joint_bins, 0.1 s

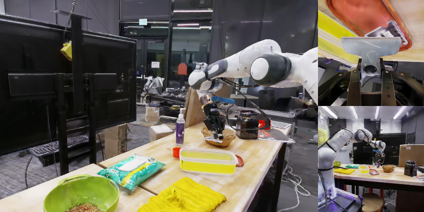R joints -19 45 2 -65 2 73 -19, 551 -171 109, -57 19 -80, -6 -98 -20, 31. Camera -21 611 420, 80 -58 -18, -58 -81 3

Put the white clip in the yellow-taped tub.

130 118 128 112 133 139 140 0
